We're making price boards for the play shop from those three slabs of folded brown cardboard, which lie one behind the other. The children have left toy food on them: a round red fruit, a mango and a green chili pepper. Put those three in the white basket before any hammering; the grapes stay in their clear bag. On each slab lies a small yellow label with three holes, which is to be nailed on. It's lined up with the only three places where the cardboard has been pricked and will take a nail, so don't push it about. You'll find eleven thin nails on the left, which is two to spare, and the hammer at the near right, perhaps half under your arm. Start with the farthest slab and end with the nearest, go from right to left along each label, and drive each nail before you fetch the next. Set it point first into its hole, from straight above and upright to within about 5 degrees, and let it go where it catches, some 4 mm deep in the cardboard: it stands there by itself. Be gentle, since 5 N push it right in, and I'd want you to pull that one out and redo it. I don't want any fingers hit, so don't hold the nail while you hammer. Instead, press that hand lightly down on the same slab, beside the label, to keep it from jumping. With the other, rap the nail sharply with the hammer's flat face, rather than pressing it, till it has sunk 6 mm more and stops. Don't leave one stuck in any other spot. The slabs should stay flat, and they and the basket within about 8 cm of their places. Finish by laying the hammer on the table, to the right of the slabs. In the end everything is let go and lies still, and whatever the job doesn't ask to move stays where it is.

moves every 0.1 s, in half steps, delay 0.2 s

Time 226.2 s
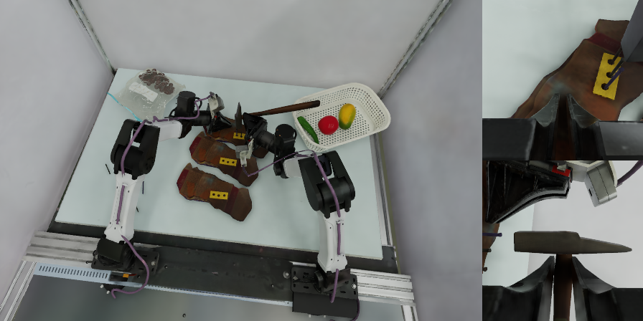C562 R507704399418506558496400505020 L496729412594527520521500402008

R493488507504500504490 L492514501
R493490507 L490514503
R493492507 L492514503
R494494505 L492514501
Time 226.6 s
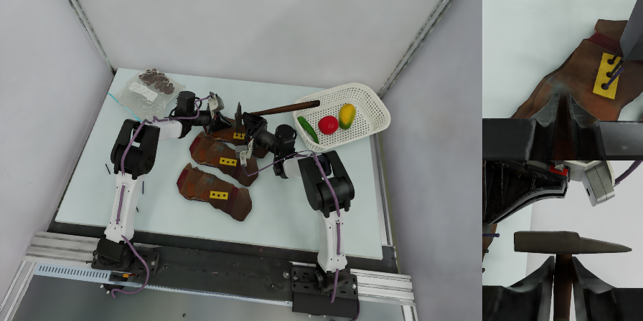C562 R507704400418504558497400504020 L496729412594527519520500402008

R498496502 L492514501496498504500
L492514501496496504500
L492514501494496505500
L494512501494496505500
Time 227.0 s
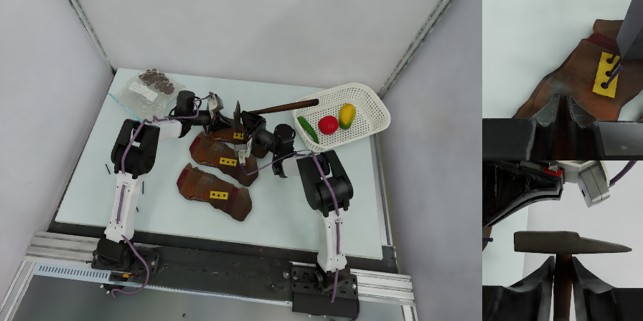C562 R506703400418503557498400502020 L496729412595526518518501402008

L494512499494496503500
L494512499494496503500
L494512499494496503500
L494512499496496502500
